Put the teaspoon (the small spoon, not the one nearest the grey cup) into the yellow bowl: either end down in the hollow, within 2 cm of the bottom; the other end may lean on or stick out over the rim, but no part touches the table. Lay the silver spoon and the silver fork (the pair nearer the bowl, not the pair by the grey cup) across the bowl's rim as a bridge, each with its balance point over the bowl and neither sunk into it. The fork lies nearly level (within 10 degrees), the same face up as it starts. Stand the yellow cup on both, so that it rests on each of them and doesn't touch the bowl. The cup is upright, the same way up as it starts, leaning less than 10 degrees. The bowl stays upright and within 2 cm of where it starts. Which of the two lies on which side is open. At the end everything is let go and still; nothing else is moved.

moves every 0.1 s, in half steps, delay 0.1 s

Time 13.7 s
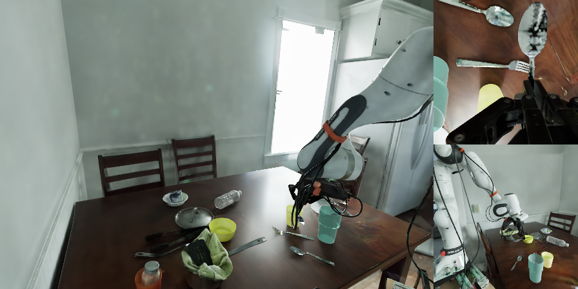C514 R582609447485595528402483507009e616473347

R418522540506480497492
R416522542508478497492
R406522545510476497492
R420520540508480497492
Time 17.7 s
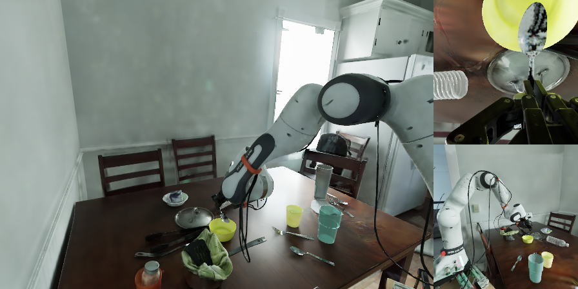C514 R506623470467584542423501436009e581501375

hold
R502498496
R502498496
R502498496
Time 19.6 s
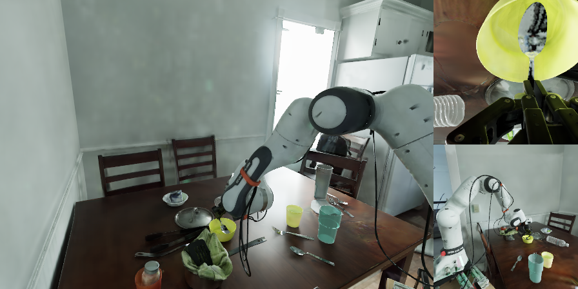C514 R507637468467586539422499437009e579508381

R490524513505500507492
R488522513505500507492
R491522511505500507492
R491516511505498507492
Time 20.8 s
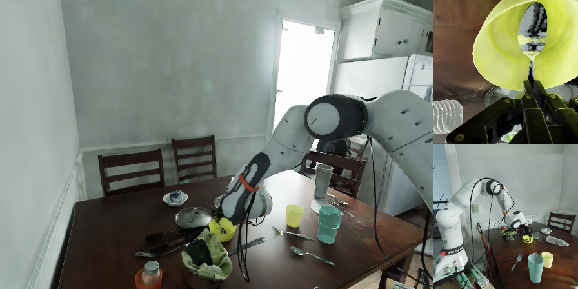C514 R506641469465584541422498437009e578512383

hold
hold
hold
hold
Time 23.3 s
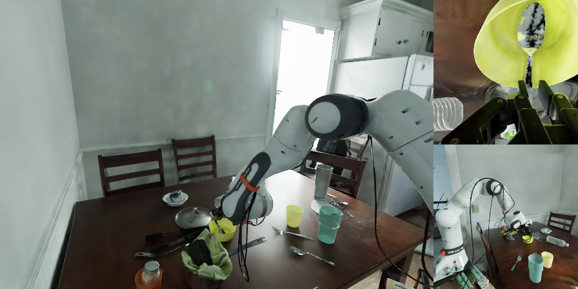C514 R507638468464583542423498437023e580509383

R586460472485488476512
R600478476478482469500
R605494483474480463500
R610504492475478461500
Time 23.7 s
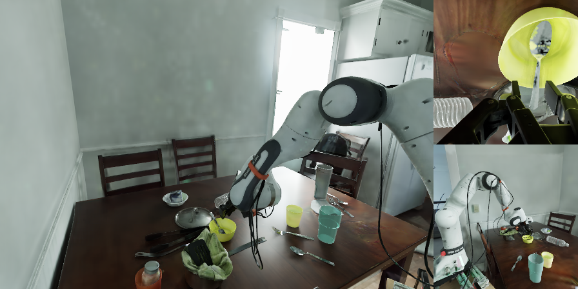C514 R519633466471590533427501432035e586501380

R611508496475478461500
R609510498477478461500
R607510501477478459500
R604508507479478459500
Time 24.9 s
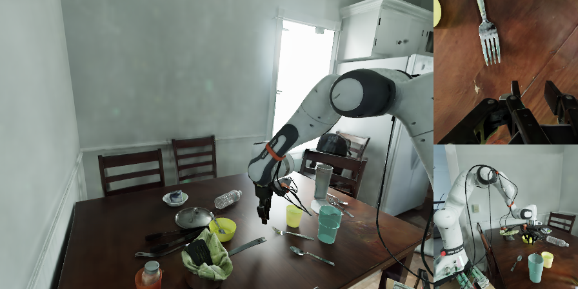C514 R563636462518598495457503410035e593498381

R605518533481478457500
R598516535483480458500
R580512534488486464500
R564516534492488469500
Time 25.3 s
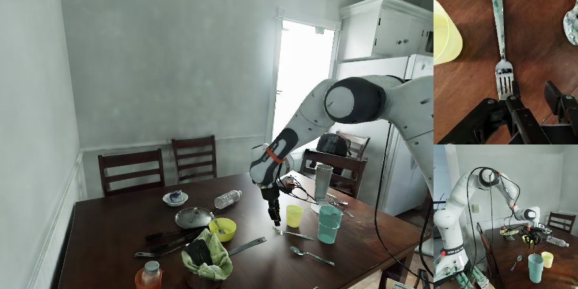C514 R576638462534593488467500406035e592502384

R554520533493490473500
R548520532495490473500
R544520532497492475500
R538516533499494478500
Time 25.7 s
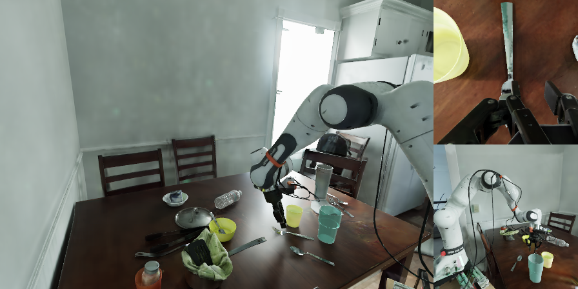C514 R582641462541590485471497404035e591505387

R532510532501496480500
R526508532502496482500
R522510531504498484500
R521512529506498487500
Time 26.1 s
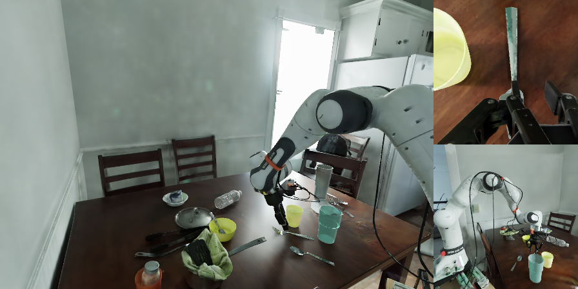C514 R584644463543589484472496404035e590507388

R519514529506498487500
R518512531506498487500
R516508532506498487500
R516504532508498487500
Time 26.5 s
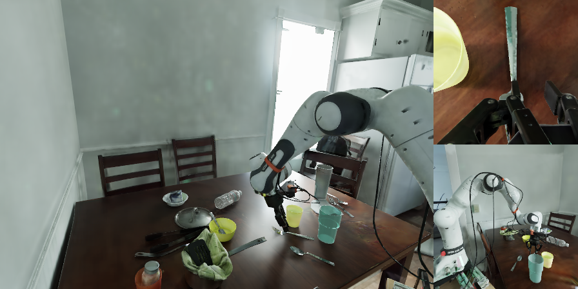C514 R584645462543588483472495404035e590508389

R516502532508498487500
R516500532508498487500
R516500532508498487500
R513500526505500489500
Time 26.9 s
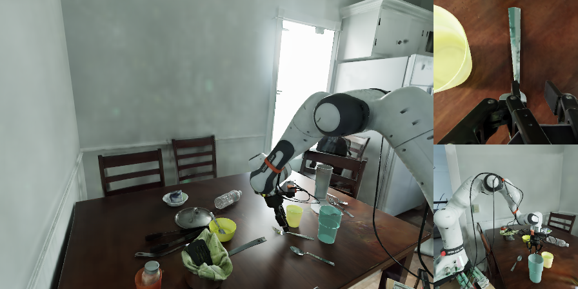C514 R585645464545588485474497404035e589509389

R508502517505502493500
R503500506503504494500
hold
R500496498
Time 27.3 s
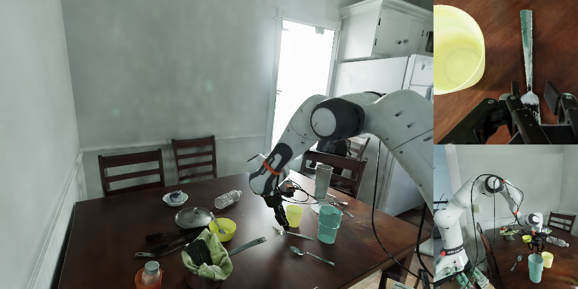C514 R586646467548586486473500404035e588511390

R500496496
R500498496
R502498496
hold
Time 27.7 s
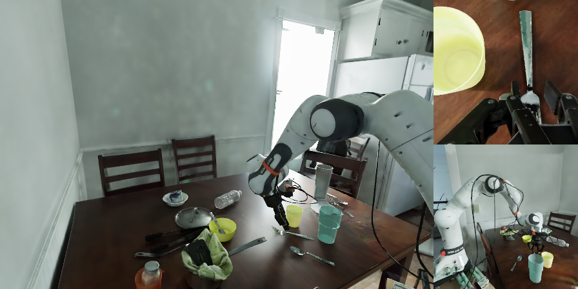C514 R586646467549586486472500404035e588512390

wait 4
R507512493500498502500
R515526490500496502500
R520534488
R521538493
R514536500501494504500
R510530503501496504500
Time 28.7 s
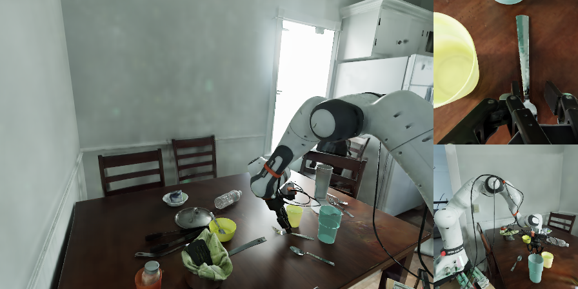C514 R589649464550585485473499404035e588512390

R503522506503496504500
R499516508503496504500
R499512508503496504500
R499512508503496504500
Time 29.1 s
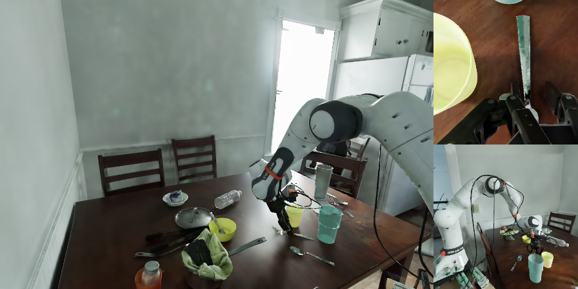C514 R590650464550585485473499404035e588513391

R499512508503496504500
R499510506
R500506504500498502466
R500504502500498500466
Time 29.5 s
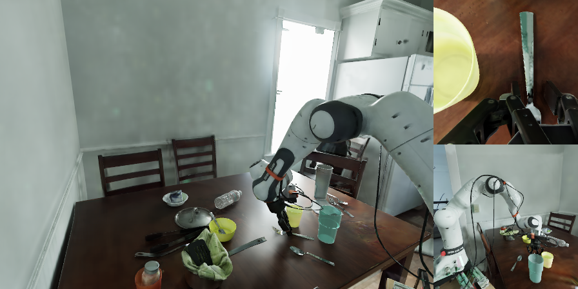C514 R590651465549586487474500403032e588513391

R500502502500498500468
R498500502500498500478
R498500500498500500487
R500500500498500500490
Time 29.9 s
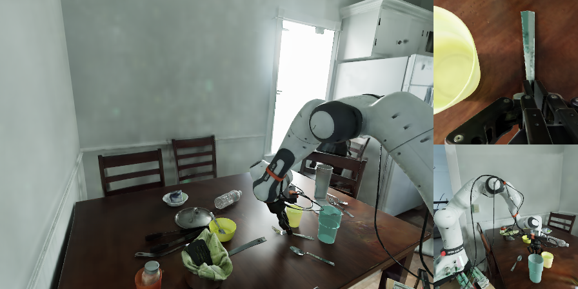C514 R590652465549586487474500403010e588513391

R500500500498500500490
R498500500498500500490
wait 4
R488478502
R475458505
R457440507
R439426502
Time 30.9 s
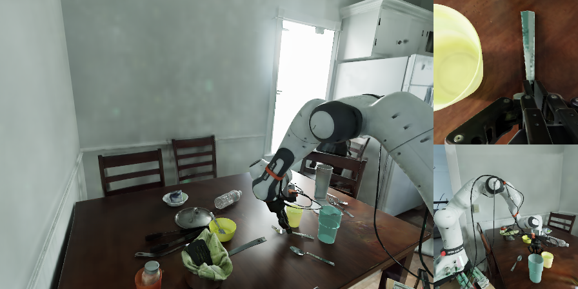C514 R588649467549586488475500403010e588512390

R422426496500494502490
R410432491500486502490
R405446486498480502490
R404458482498478500491
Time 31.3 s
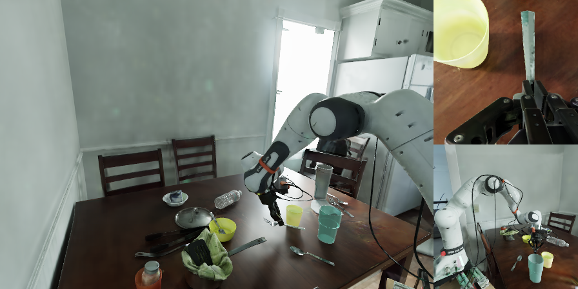C514 R576641468549587491481501402010e585511388

R405466484498476498491
R409470489498476498490
R410472493500476498490
R412474495500476498490
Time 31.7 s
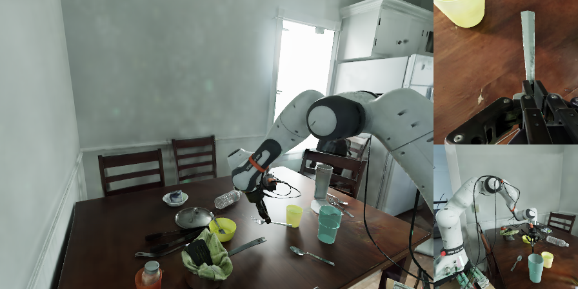C514 R561638465549587496493500400010e581511385

R412478497500476496491
R411480499500474496490
R409482501500474496491
R407482500500474496490
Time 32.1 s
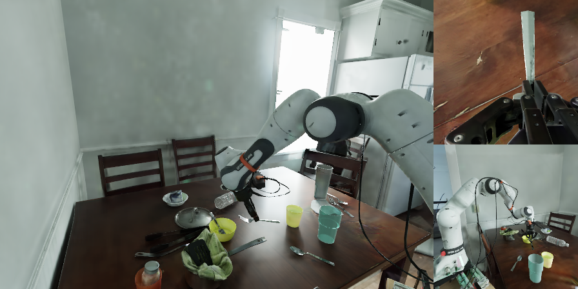C514 R548635464548588503506500400010e577512382

R407482500500476496491
R407482502500476496491
R407484502500476496491
R405484502502474496490
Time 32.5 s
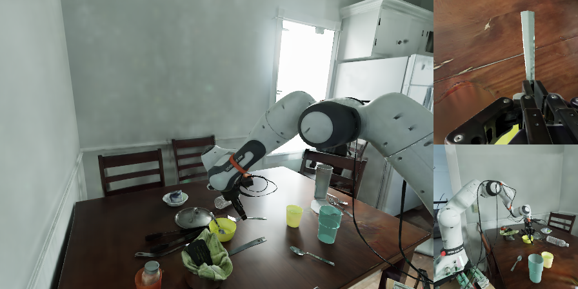C514 R534633463547588508519499402010e573515381

R405484502502474496491
R407484502502476496491
R431488503500482496491
R439490504500484496491
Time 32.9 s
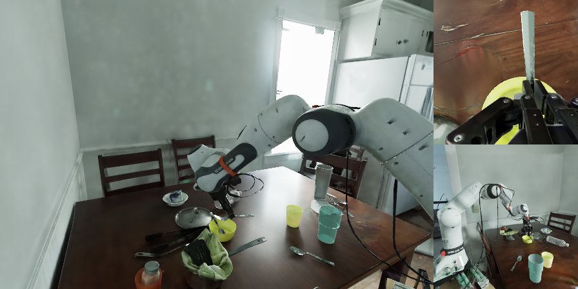C514 R520631463546588515531500405010e569519379

R447492507500486496491
R449492508502486496491
R453492504502488496491
R463502503502492496491
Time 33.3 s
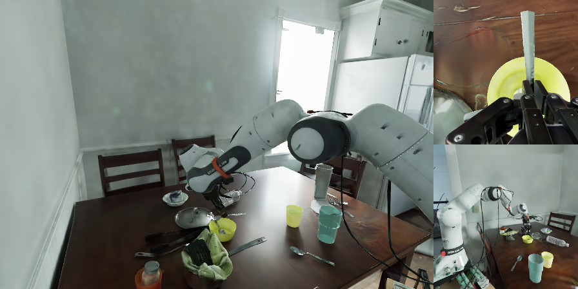C514 R513631463545587518537499407010e566523379

R474508501502494498491
R481514504
R485514504
R483514504
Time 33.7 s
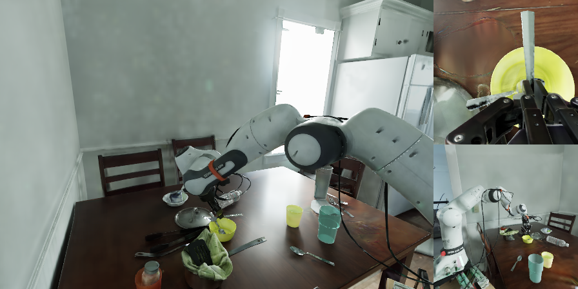C514 R511633463545587518539499408010e565527379

R481512504502496498491
R482510502
R484506502
R488500502
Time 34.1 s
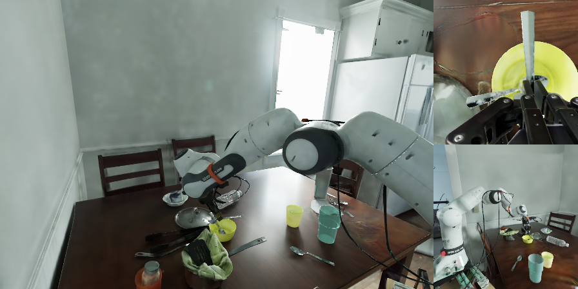C514 R510636463545587519540499408010e564529379

R490496503
R492492501
R494492501
R494492501
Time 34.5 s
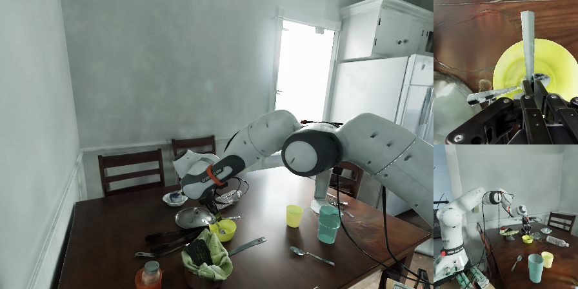C514 R509636463545587519540499408010e564530379

R496494500
R496496498
hold
hold
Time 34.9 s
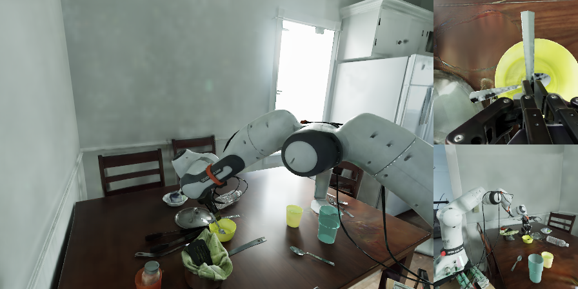C514 R508635463546587520541500409010e563530379

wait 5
R498504500
R494508499
R494514499
R494518497500500498491
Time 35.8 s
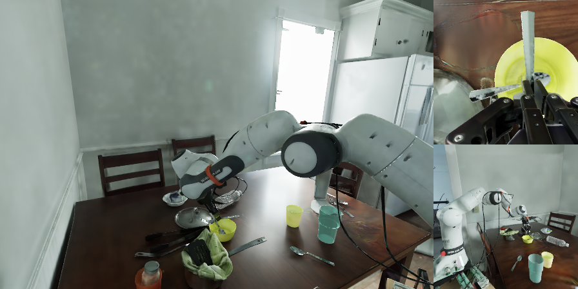C514 R508636463546587520541500409010e563531379

R494516497
R498514500
R500514502
R502508502
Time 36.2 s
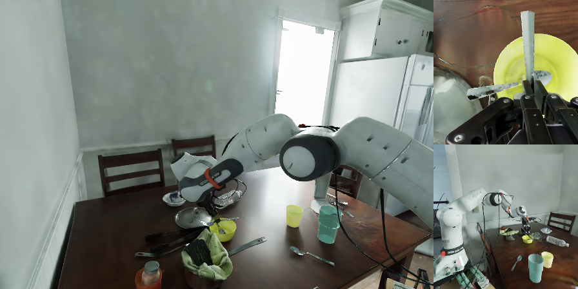C514 R508638463546586520541499409010e563533379

R502506502
hold
hold
hold
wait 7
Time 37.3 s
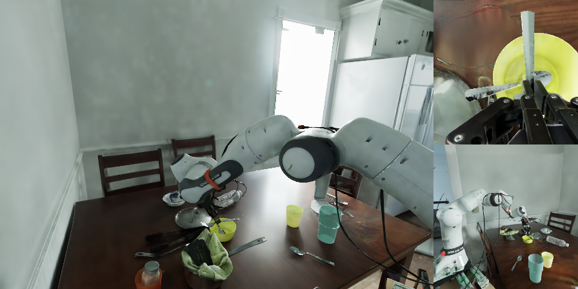C514 R508639463547586520541499409010e563533380

hold
R500500504502500500514
R498500502502500500509
R498500502502500500509
hold
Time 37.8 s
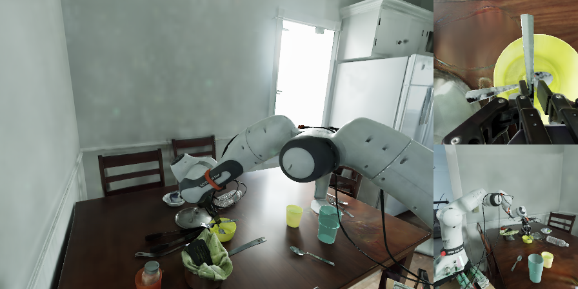C514 R508639463547586520540499408019e562533379

hold
hold
hold
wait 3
R491480495
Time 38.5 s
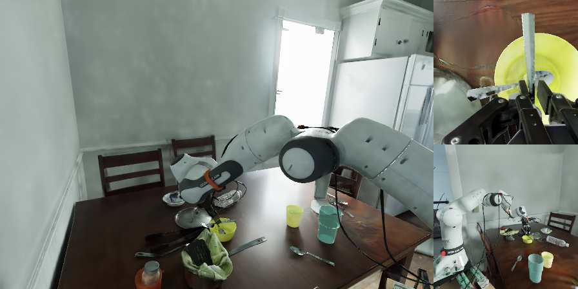C514 R508639463547586521541500409019e562533379

R481458490
R502446484500508504526
R529440475497514508526
R568454470495522509523
R595470466492524513514
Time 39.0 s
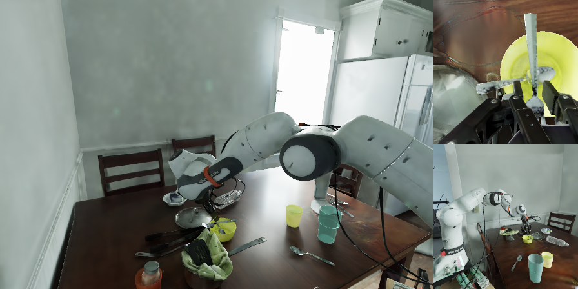C514 R507633464545587522537504407039e564529379

R612486462492526517505
R618496456492528517500
R621498451492528519500
R616496444492526519500
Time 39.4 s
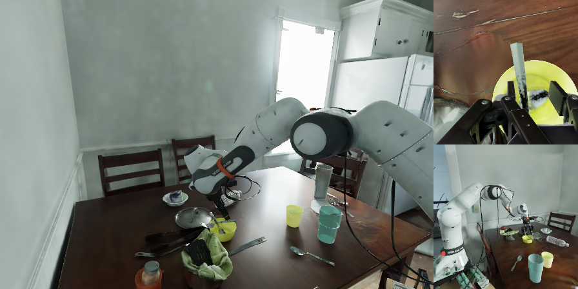C514 R521633465541590517526506404045e570518380

R614494442494526519500
R610490439494526519500
R609490437494526519500
R607490437494526519500
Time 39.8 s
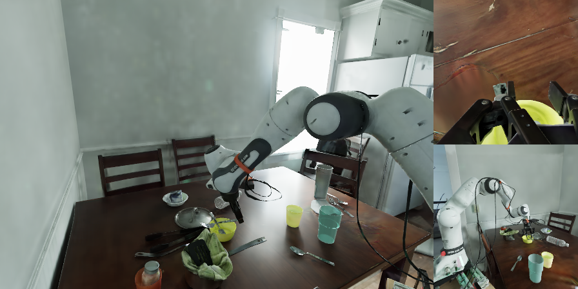C514 R536635462536593512514507401045e578508380

R605492435495526522500
R603492434495526522500
R601492432495526522500
R600490430496526520500
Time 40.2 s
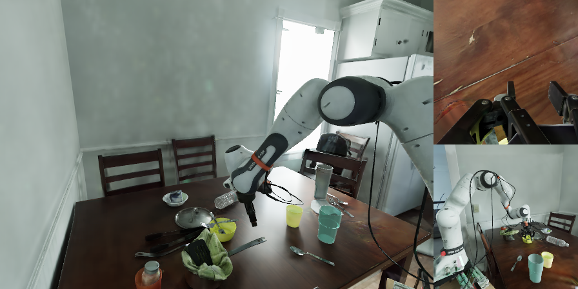C514 R550637459529595508501508400045e586500378

R598488430496526520500
R594488427498526520500
R592490425498526520500
R590490423498526520500
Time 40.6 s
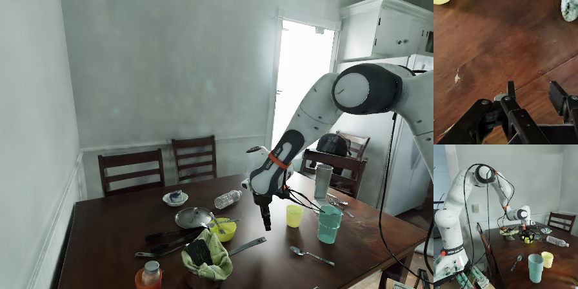C514 R564638453523597504489507401045e593494376

R588490422498526520500
R588488422498526520500
R586488422498526520500
R586488422498524520500
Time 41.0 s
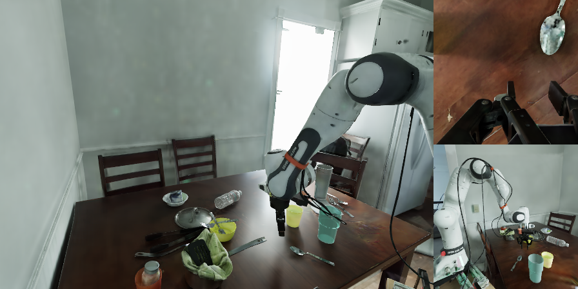C514 R577639446515599502474506403045e600489374

R586488422499522520500
R582488426499520520500
R558486437500512516500
R550488442498510514500
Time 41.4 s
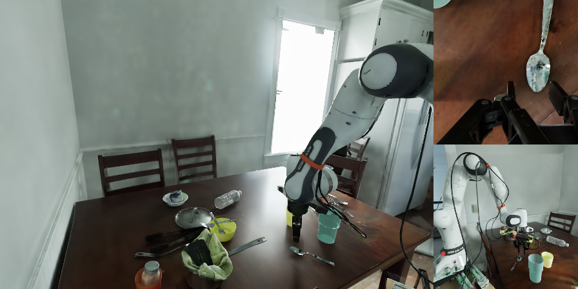C514 R590641440508600500462503407045e606485372

R539490446498510514500
R535492450498510514500
R530492457500508512500
R521498464501504510500
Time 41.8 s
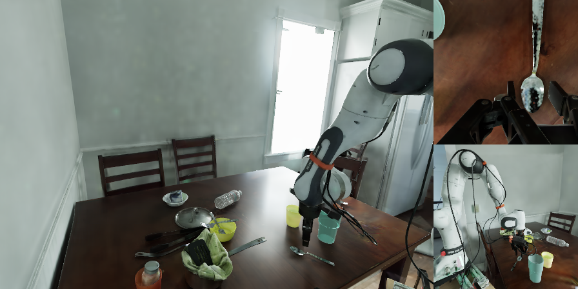C514 R596641435504600500456501410045e609484371

R510502469501500508500
R503504472499498506500
R501508474
R501510478
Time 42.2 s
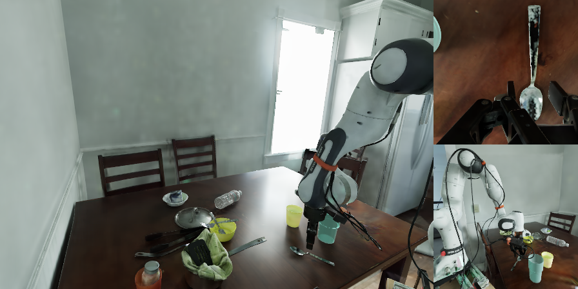C514 R598643434502600500455501411045e611484371

R502514480
R502518480
R502514482
R500508482
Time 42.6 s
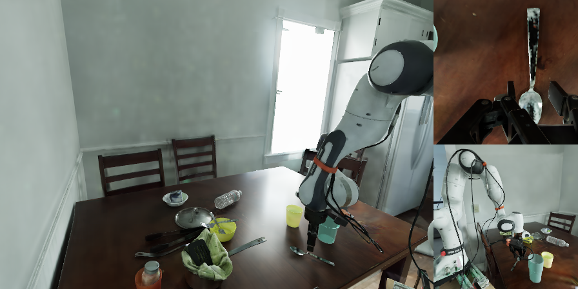C514 R598645433502600500455501411045e610484372

R498502484
R498498486
R498498486
R498498486
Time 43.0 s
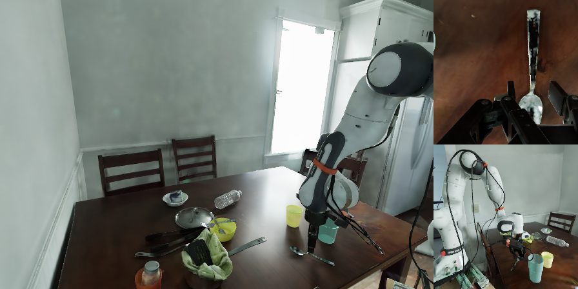C514 R598645433502600500455501411045e611485373

R498496488
R499496490
R499494494
R500494496
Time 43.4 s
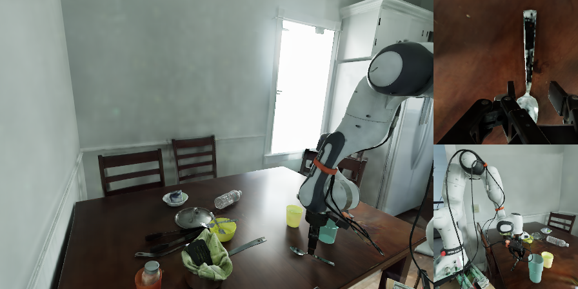C514 R598646431500600499456500410045e611485373

R500492498
R500492500
R500494500
hold
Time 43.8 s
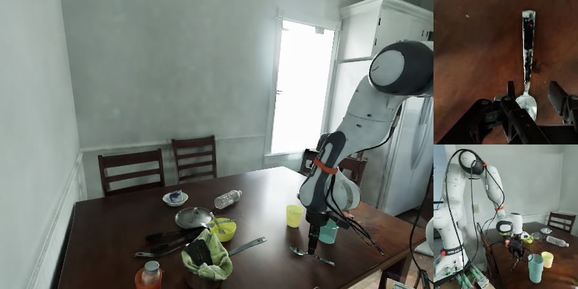C514 R598645431500600500456500410045e611484372

hold
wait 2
R500518500
R502534500500498500500
R502544500
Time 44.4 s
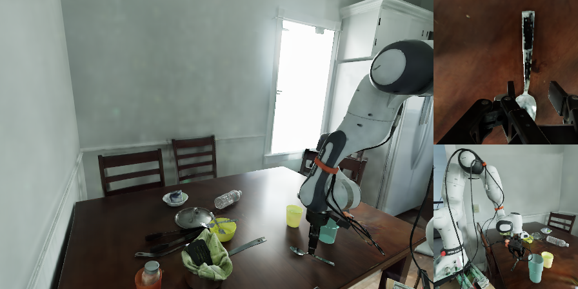C514 R598645431500600500456500410045e611485373

R501550504
R499546506
R499538508
R497528512
